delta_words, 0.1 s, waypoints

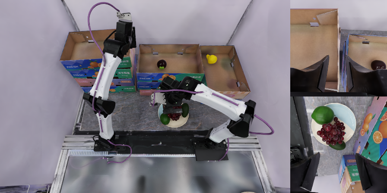R 126 741 366, -20 96 18, -9 -20 97, 83. L -117 549 662, -3 42 90, 100 0 3, 36. Camera 955, -4 87 49, 100 5 0

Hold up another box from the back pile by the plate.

R left 19 down 27 near 21 tipnear 2 ccw 16 tipright 9 open 1 L right 0 tipaway 0 close 1
